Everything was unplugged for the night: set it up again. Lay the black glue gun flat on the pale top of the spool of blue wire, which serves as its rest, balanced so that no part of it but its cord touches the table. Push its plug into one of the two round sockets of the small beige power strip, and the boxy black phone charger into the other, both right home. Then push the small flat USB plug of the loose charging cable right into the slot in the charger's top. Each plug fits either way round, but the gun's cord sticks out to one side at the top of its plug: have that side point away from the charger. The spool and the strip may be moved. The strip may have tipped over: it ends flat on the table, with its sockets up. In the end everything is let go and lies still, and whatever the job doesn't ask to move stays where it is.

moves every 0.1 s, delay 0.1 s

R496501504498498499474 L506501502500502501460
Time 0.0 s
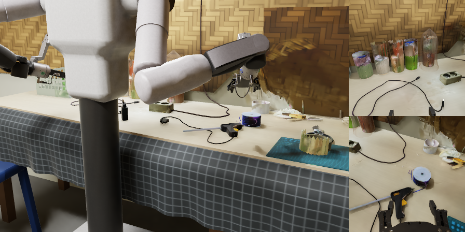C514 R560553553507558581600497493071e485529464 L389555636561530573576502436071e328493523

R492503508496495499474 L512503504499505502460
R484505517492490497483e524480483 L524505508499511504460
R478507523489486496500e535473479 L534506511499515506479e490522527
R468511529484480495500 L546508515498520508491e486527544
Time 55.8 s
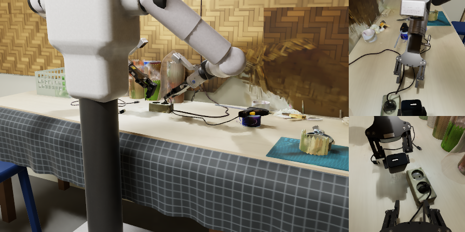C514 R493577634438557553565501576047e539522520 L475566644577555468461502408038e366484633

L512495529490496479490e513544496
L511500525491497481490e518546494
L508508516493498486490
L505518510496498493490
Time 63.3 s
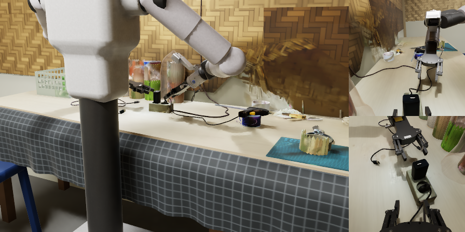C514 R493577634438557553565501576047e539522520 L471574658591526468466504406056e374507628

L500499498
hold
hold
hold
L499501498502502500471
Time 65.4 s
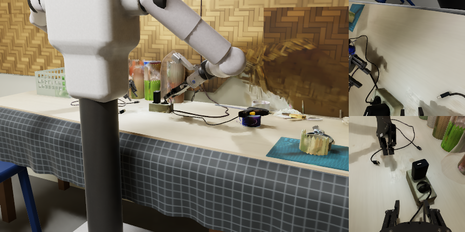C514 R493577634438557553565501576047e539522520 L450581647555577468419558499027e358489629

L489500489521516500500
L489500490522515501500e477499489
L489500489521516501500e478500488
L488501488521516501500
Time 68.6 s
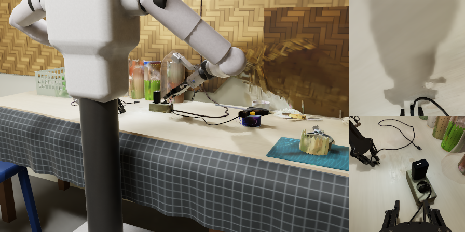C514 R493577634438557553565501576047e539522520 L439595638546587519454505589027e343491620

L499501499499500501474
L498502499499500501474
L499501500500500500485
L499501501500500500495
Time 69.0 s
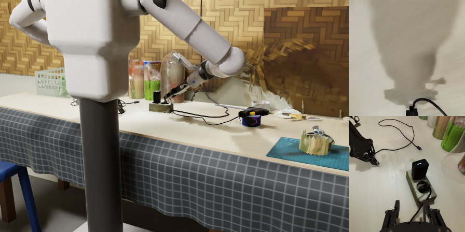C514 R493577634438557553565501576047e539522520 L439595638546587519454505589006e343491620

L499501501500500500495
L498501501500500500495
L499493501
L499486501
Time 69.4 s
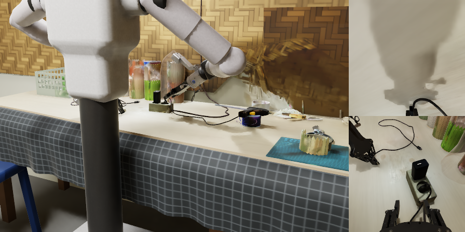C514 R493577634438557553565501576047e539522520 L438595638546587518454505589006e342491620

L502479502497496499495
L503478503495493497495
L506482504490488494495
L508488504485483492495
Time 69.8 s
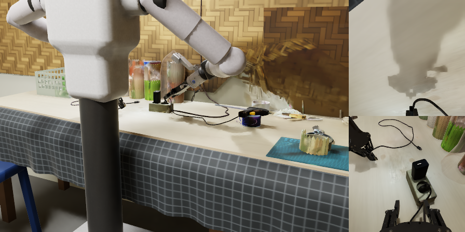C514 R493577634438557553565501576047e539522520 L440587637548587514446516583006e340489619

R500500498498501501500 L509491507483480492495
R499501496496502503500 L508493506482479492495
R497501493492504507500 L508493506483479491495
R497503490488506509500 L507494505483480492495
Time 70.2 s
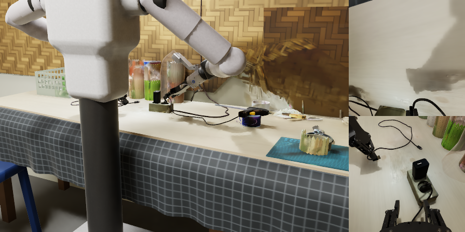C514 R492577632436557552567509573047e539523519 L444583638556583507429543556006e339489618

R495503486484508512500 L507494505482480492495
R493503484481509515500 L509493506482480491495e496508494
R493504483480510516500 L508494505483480491495e496509493
R493504483480510516500 L507495504482479492495
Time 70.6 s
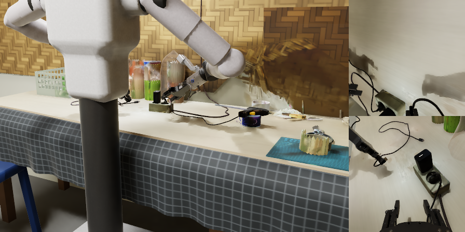C514 R490578626431557545571540558047e538524518 L448580640564577503425562520006e338491616

R493505483480510516500 L507495503482479492495
R493505484480510516500e488513492 L508494505482480492495
R494505486482509514500e488513493 L508494504482480491495
R494503488486508512500 L508494505483480491495
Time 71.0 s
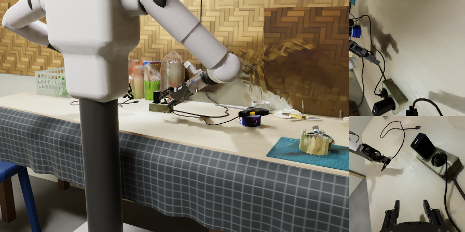C514 R487579620425552540565569533047e535527515 L452577641572569504433571479006e337493615

R497503492490505508500 L507494502482480491495
R498502494494503505500 L508494502482480491495
R499501498497502502500 L509494501485480488495
L510493499488480486495
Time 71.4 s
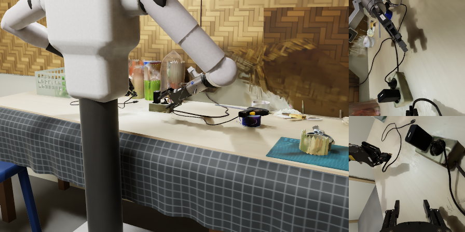C514 R486580618423551539561576522047e533529514 L456574643580559511456571445006e337496613

Re505495500 L510495496489480485495
Re507493500 L510494496489480484495e498518489
R502501499 L511494494489480484495e500522489
L511495494489479483495
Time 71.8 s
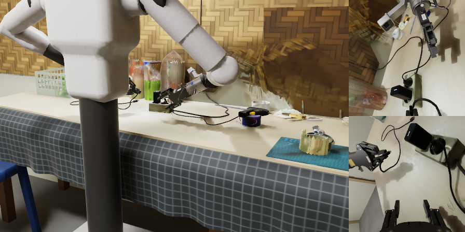C514 R486580618423550539561576522047e534528514 L460571644586543529492567426006e337502610

L512495493490479483495
L511495493490479483495
L512494493489480483495
L512494494489480483495
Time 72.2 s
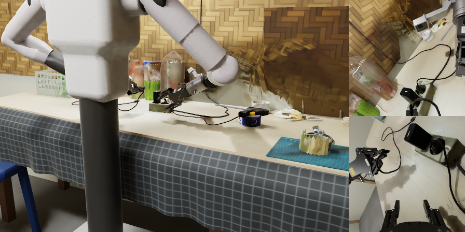C514 R486580618423550539561576522047e535528514 L463569643581527551531553421006e340512607

Re507493501 L513493495490480483495
Re507493501 L513493495490479483495
R502501499 L512494496490479482495e526541475
L512494496489479482495e529540472
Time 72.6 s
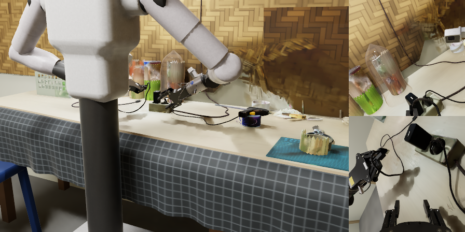C514 R486580618423551539561576522047e536526514 L468565642568517571565531431006e349526600

L510496497489479483495
L511494497490479483495
L511498499492483486495
L511500501493487489495e528523470
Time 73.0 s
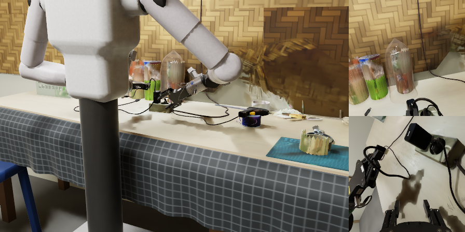C514 R486580617423550539561576522047e536526514 L471563641549514586586506450006e361538591

Re505494501 L507506508496493494495e517515475
Re506494501 L506511510498497498495
L501508508
L502501503
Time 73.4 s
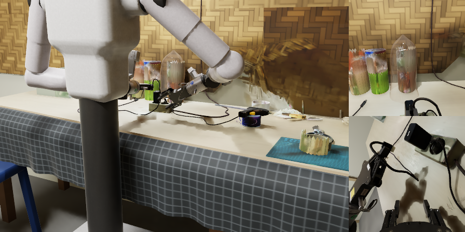C514 R486580617423550539561576522047e537525515 L473566644544515589590500456006e367543584

L501499501
hold
hold
hold
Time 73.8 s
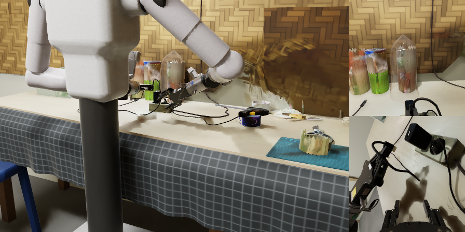C514 R486580617423550539561576522047e538525515 L473566644544515589590500456006e367543584

hold
L503500506500499500495
L505500510500497500495
L507500517500494500495
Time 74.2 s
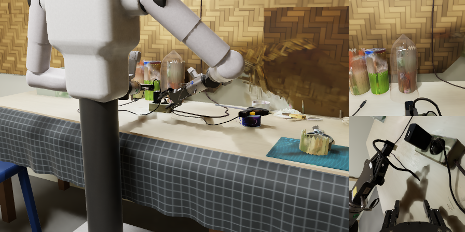C514 R486580617423550539561576522047e538525515 L474566646543515589590500457006e370544584

L508501521500493500495e525508489
L508501519500493500495e523508487
L505505514499494500495
L503505508500497500495
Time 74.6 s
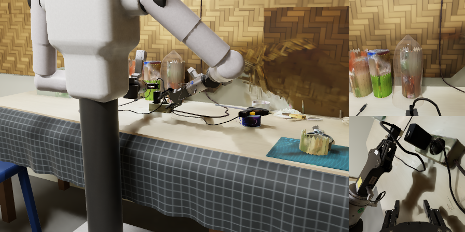C514 R486580618423550539561576522047e538525515 L478567653535515593594500465006e377546582

L500504505
L499503501e502502493
Le501502492
L499502499
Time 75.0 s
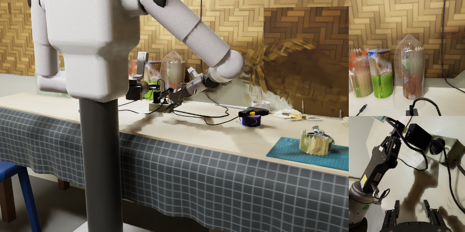C514 R486580618423550539561576522047e538525515 L478567654534514593594499466006e379546581

hold
hold
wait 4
L500501499499499501495
L500503499
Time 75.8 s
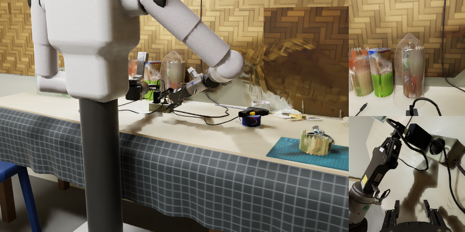C514 R486580618423550539561576522047e538525515 L478568654534515593594500466006e379547580

L499503499
L498504500
L499503500e502502492
L499503500e502502491
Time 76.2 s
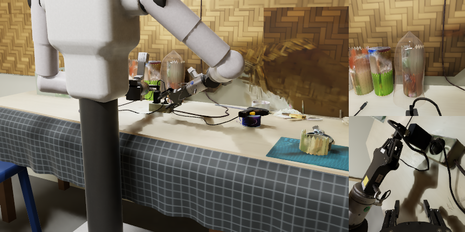C514 R486580618423550539561576522047e538525515 L478568654533515593594500466006e380547579

L499505500
L499504500
L499503500
L500502500
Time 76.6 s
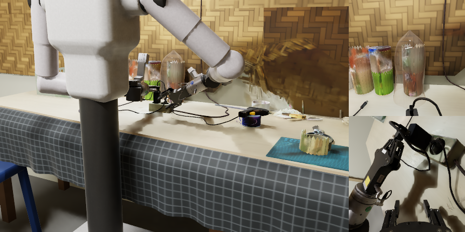C514 R486580618423550539561576522047e538525515 L478569654533515593594500467006e380547577

hold
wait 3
L499503500
L499504500501500500495
L499506500
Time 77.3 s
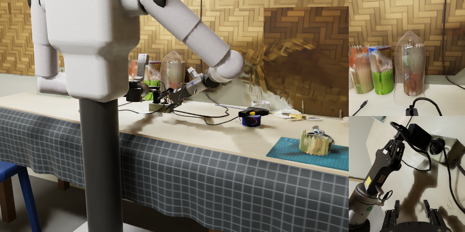C514 R486580618423550539561576522047e538525515 L478570654533514593594500467006e380547577

L498509499
L498512498
L497515498
L497513498
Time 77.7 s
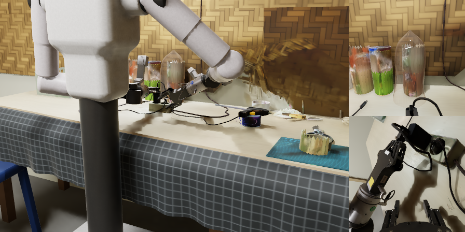C514 R486580618423550539561576522047e538525515 L477571654533513593594499467006e381547577

L498509498
L498509498
L499506499
L499502500
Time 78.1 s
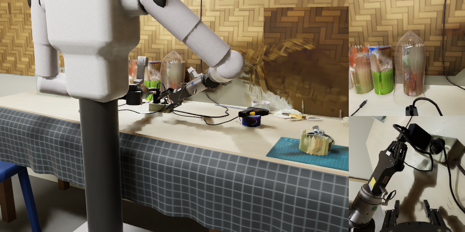C514 R486580618423550539561576522047e538525515 L478571654533513593594500467006e381547577

L499502500
L499499500
L499496500
L499497500e500501495
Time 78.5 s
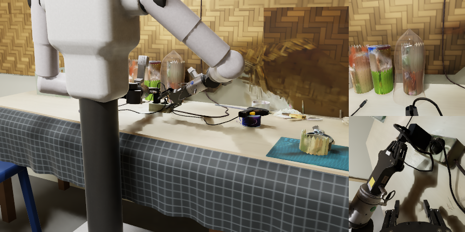C514 R486580618423550539561576522047e538525515 L478571654533515593594501466006e381547576

L499498501e501501495
hold
hold
hold
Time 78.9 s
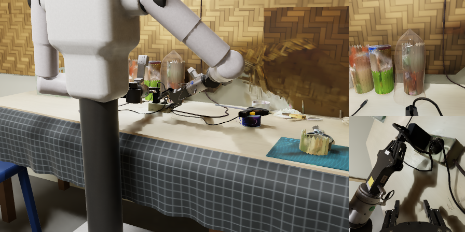C514 R486580618423550539561576522047e538525515 L477571654533515593594501467006e381547576

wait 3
L500499500500500500514
L500500500500500500513
L500501500500500500511
hold
R501497498 L499501496500502500500
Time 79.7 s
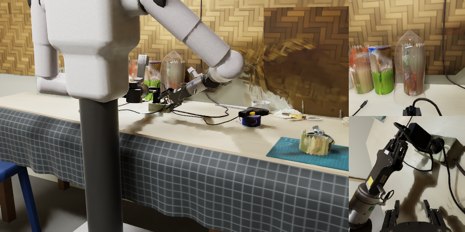C514 R486580618423550539561576522047e538524514 L478571654533515593594500467018e380547576

R502494497 L498500493500504500500
R504489494 L495499488499508501500
R505487493 L493499484498511502500
R505487492 L488496484495512504500
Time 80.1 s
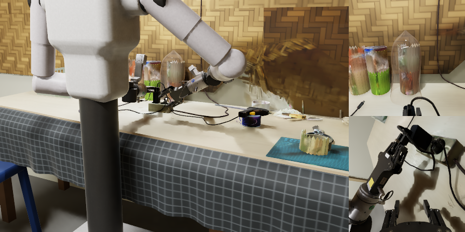C514 R488576616423550539561576522047e539523513 L477569650542516589590501457018e373546576

R505487492 L485493485492511505500
R504489493e508489494 L482486485489511507500
R503491495e508489495 L480484484486513509500
R502496497 L481483488488511508500
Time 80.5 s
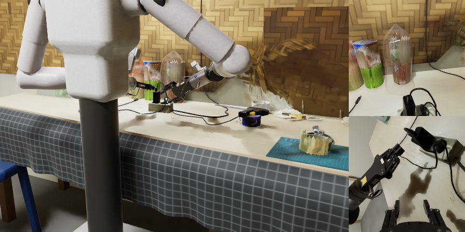C514 R489571613423550539561577521047e541520510 L471566643555535576581501441018e359541578

R500498499 L483484491491509507500e475486504
L489490493494506505500
L492493497496503503500
L496499498497502501500
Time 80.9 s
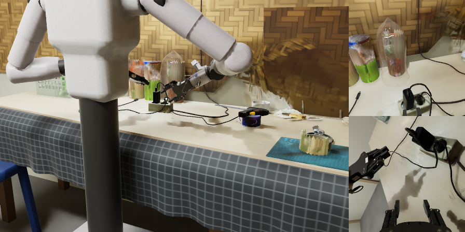C514 R490571613423550539561576522047e542519510 L466562640558546567575500434018e350537580

hold
L498502499
L499502499
L499502500
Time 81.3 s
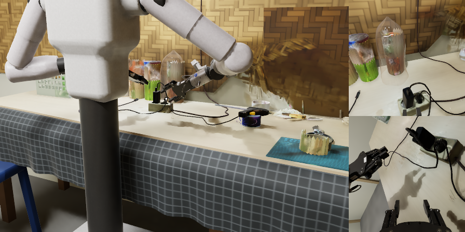C514 R489571613423550539561576522047e542519510 L466561640559547566575500434018e350537581

hold
hold
hold
hold
hold
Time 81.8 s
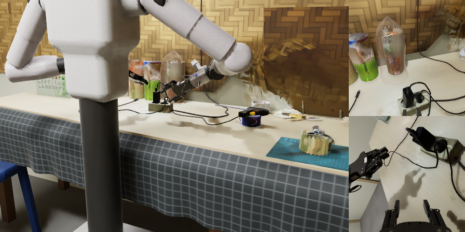C514 R489571613423550539561576522047e542519510 L466561640559547566575500434018e349536581

hold
hold
hold
hold
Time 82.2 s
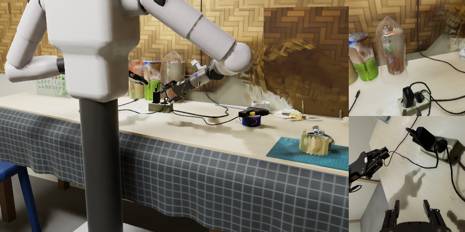C514 R489571613423550539561576522047e542519510 L466562640559547566575500434018e349536581

hold
hold
hold
hold
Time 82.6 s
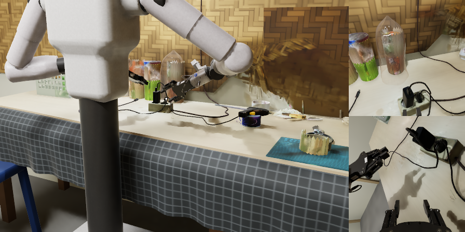C514 R489571613423550539561576522047e542519510 L466562640559547566575500434018e349536581

done
